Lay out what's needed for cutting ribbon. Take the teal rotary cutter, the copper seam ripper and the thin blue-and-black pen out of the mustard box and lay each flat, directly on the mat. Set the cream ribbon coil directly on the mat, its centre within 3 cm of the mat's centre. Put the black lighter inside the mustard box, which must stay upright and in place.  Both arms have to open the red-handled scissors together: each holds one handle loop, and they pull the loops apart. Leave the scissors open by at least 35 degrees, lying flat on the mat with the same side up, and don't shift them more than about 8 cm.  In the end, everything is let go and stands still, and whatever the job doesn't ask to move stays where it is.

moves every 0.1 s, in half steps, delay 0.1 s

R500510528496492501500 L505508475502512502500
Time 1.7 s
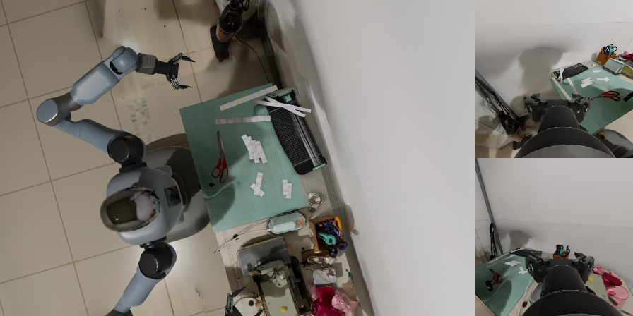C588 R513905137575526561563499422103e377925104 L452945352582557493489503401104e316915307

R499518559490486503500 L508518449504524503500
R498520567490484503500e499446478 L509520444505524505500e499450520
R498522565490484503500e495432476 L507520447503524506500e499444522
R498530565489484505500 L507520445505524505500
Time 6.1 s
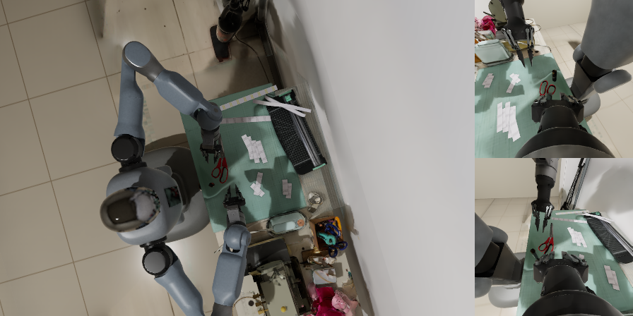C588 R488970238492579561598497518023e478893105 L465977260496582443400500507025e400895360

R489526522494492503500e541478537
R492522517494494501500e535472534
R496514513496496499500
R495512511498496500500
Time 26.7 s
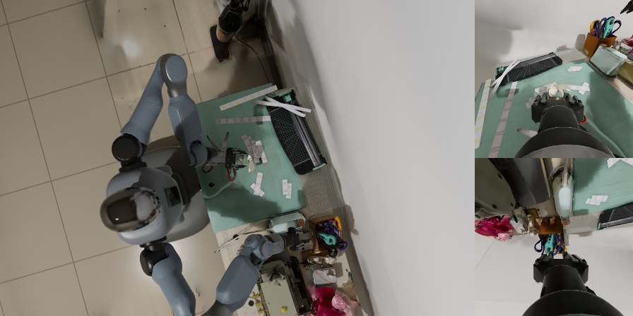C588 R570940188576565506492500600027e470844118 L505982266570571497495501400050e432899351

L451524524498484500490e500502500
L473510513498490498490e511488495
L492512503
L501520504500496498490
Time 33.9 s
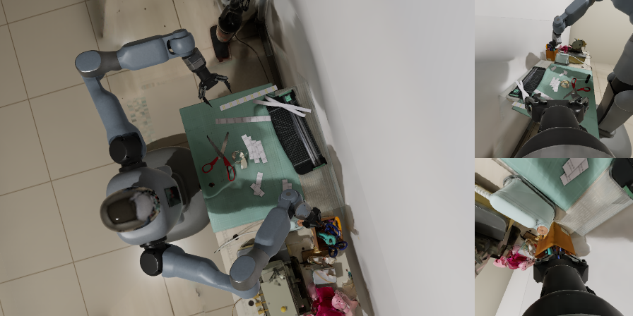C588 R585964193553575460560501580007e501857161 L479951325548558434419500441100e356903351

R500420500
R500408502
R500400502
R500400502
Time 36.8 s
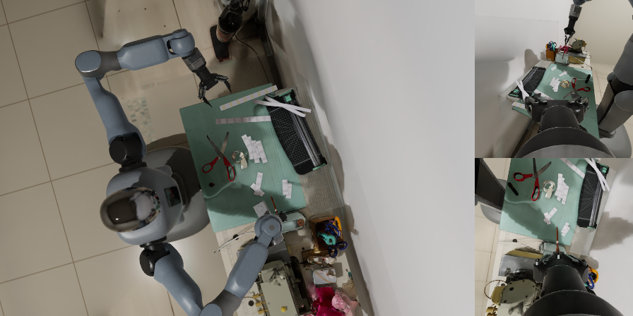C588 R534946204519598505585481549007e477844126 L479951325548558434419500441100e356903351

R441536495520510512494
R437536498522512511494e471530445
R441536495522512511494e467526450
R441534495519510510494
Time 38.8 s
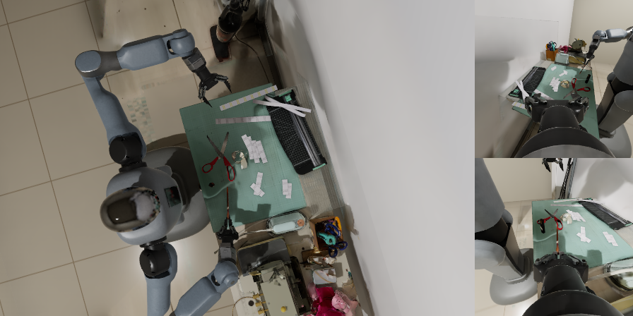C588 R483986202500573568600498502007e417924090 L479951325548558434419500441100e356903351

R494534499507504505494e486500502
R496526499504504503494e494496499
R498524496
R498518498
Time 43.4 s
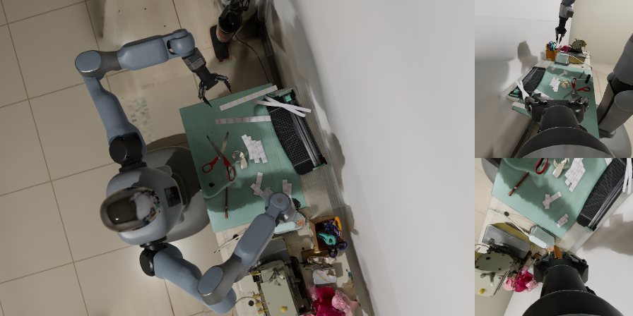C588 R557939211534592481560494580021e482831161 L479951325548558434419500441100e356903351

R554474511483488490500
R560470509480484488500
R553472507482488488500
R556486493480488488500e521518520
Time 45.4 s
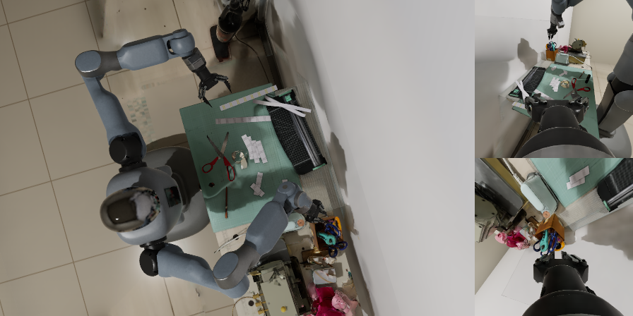C588 R584937203557574463541513590021e492841168 L479951325548558434419500441100e356903351

R498504500
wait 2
R511530493493490493500
R520556483486482488500
R509566479485486492500
R510552485489490493500e522532497
R519538490493492495500e523534489
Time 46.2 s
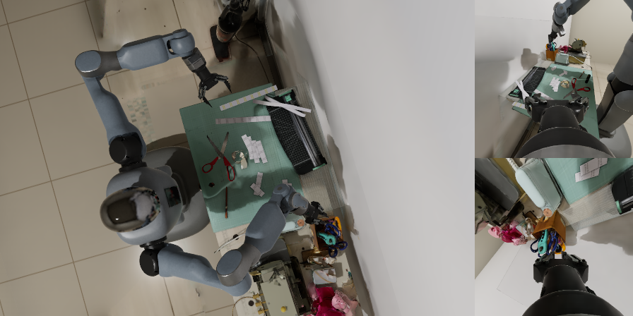C588 R588946201567565464533518593021e494844168 L479951325548558434419500441100e356903351

R514538484496496499500
R513524490498498496500
R513516490
R513514492
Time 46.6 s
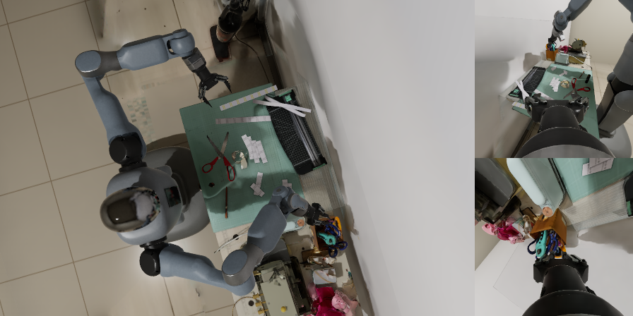C588 R591952198569563464531519593021e497849167 L479951325548558434419500441100e356903351

R513510492e511520489
R511508495e510520485
R507510495
R508506497
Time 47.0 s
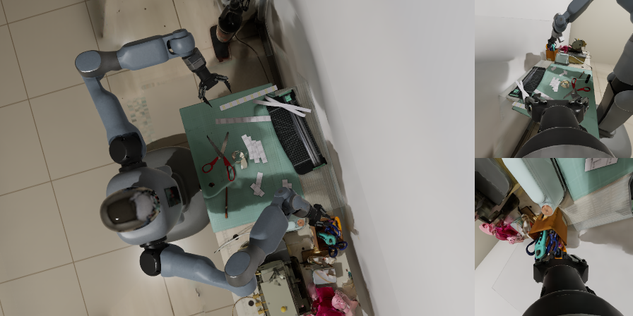C588 R593954197569563464531519593021e499852166 L479951325548558434419500441100e356903351

R507506495
R509506495
R507506493
R505504495500500500479
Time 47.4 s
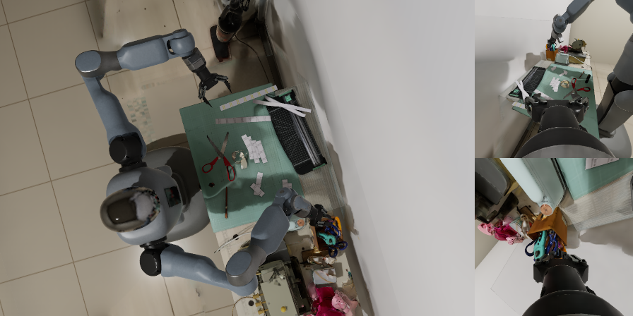C588 R594955197569563464531519593021e499853165 L479951325548558434419500441100e356903351

R502502498500500500479e503508492
R502500498500500500487
hold
hold
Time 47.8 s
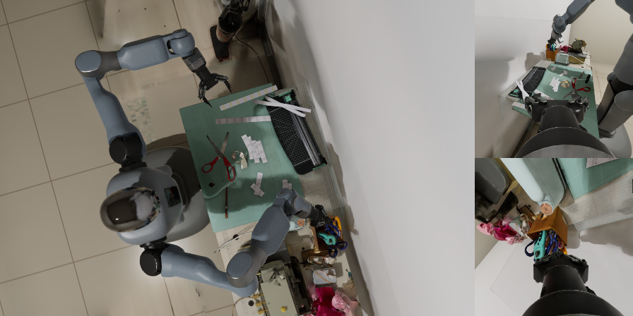C588 R594955196569563464531519593004e500853164 L479951325548558434419500441100e356903351

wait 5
R503472506
R505446509
R512410517
R512396519
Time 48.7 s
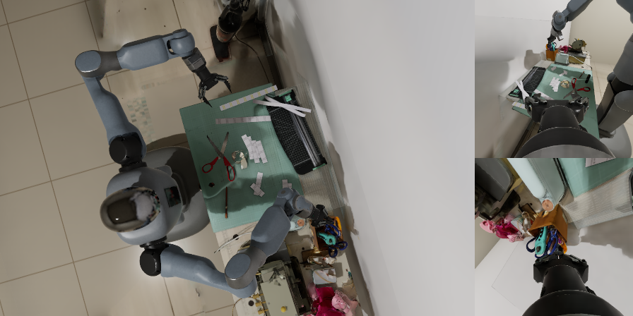C588 R595947197568564464531520593004e498850164 L479951325548558434419500441100e356903351

R515388522
R513388523
R513388521e480472499
R515388520e480474501
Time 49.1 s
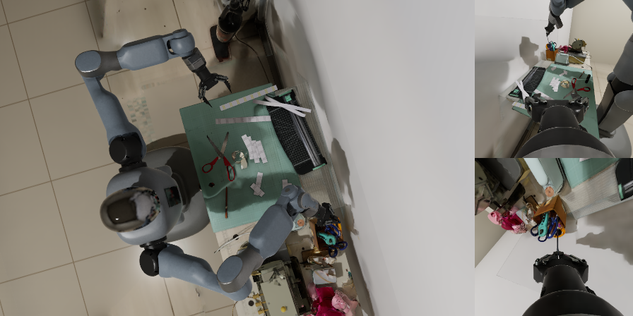C588 R597925201568563464531520593004e493843164 L479951325548558434419500441100e356903351

R510432513
R505474505
hold
hold
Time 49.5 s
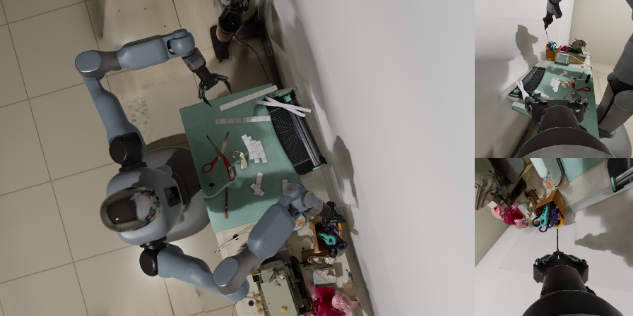C588 R598916203569563464531519593004e491841165 L479951325548558434419500441100e356903351

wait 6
R476502519507506509497
R452506536516512518497
R461496541516508514497
R462498537516510512497
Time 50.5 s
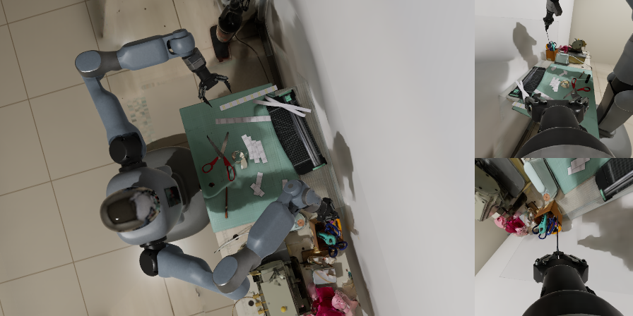C588 R591918208561572466535515593004e491841166 L479951325548558434419500441100e356903351

R451504542520512516497
R459502543518510514497e490486519
R461508539516512516497e491488521
R459512541518512516497
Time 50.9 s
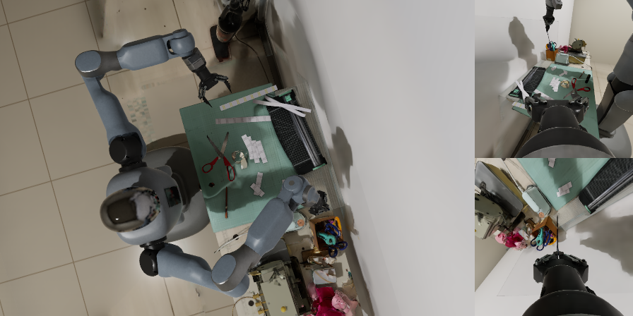C588 R581920217548583471541508591004e491840168 L479951325548558434419500441100e356903351

R464512537518510514497
R466524535518512516497
R465534539520514518497e506506513
R470532534516512514497e502502514
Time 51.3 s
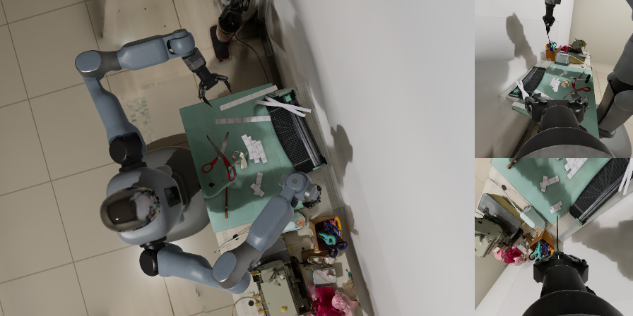C588 R572926225535591479549502587004e492842170 L479951325548558434419500441100e356903351

R476534531516512514497
R474546534520512518497
R479544527516512516497
R481546527516512516497e514520502
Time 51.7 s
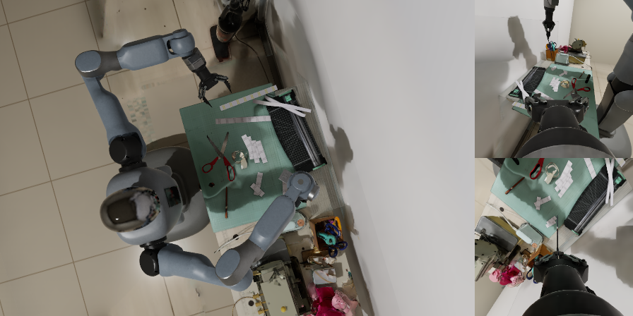C588 R566935231523597487556498583004e495845171 L479951325548558434419500441100e356903351

R480552533520514518497e516524500
R487550524516512514497
R485550524516512514497
R482552531520514518497
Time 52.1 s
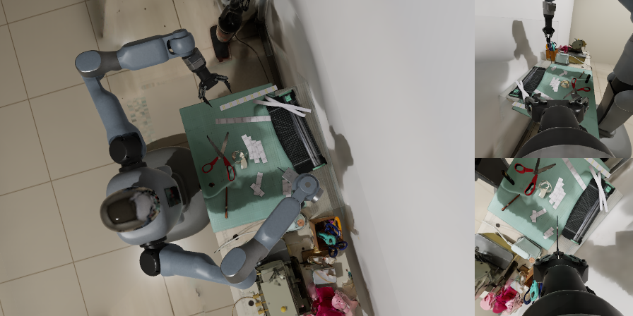C588 R562945237510599497563495578004e498851171 L479951325548558434419500441100e356903351

R485548524518512516497
R487550524518512516497
R482554533520512518497
R485550524516512516497
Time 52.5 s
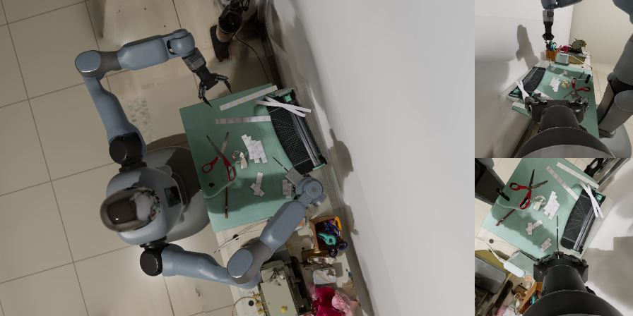C588 R557956243498599511570494571004e502858169 L479951325548558434419500441100e356903351

R483550524516512516497
R484552532520514518497
R485552524518512516497
R487552522518514516497
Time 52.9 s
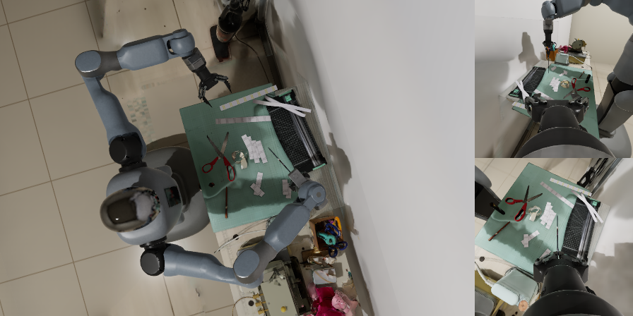C588 R553967248487597523576495565004e506868166 L479951325548558434419500441100e356903351

R485554528520514518497
R488554520516512516497
R490556517516512516497
R492556519520514516497
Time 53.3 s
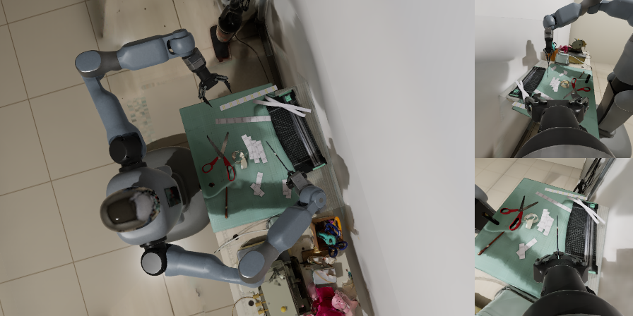C588 R549977254478591536582497558004e508878164 L479951325548558434419500441100e356903351

R493558511516514514497
R497550506511510511497
R501536510511506509497
R503534506509506507497
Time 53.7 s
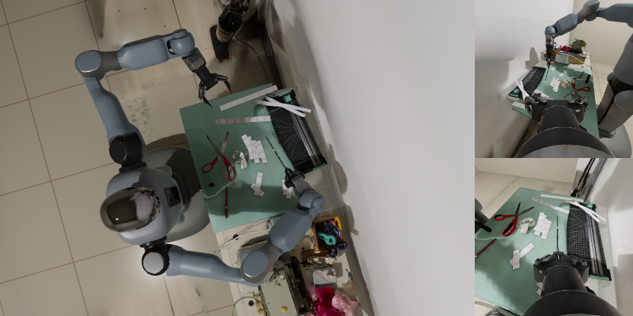C588 R547987256473584546586499552004e509887162 L479951325548558434419500441100e356903351

R502526502504506503497
R502520504
R504514501
R504514501
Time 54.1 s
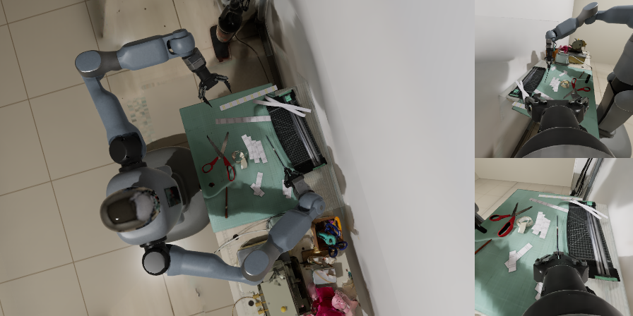C588 R547992256472583548587500550004e509892163 L479951325548558434419500441100e356903351

R504512501
R504510501
R504510501
R504510501
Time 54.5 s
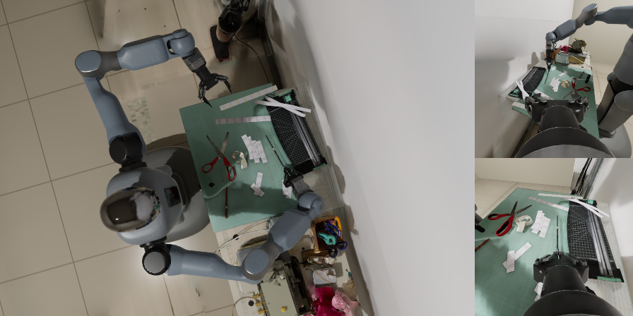C588 R547994257472583548587500550004e510893163 L479951325548558434419500441100e356903351

R504510501
R504506499
R504502499500500500516
R504500499500500500516
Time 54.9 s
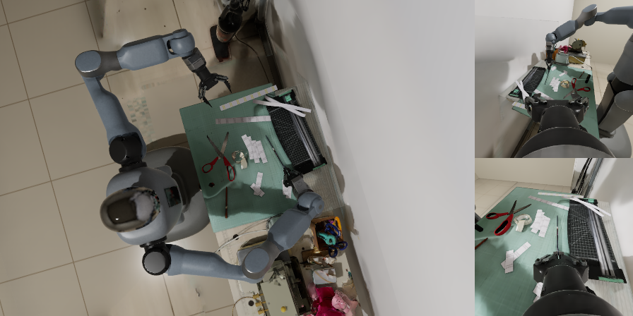C588 R547996257472583548587500550005e510894164 L479951325548558434419500441100e356903351

R504500499500500500513
hold
hold
hold
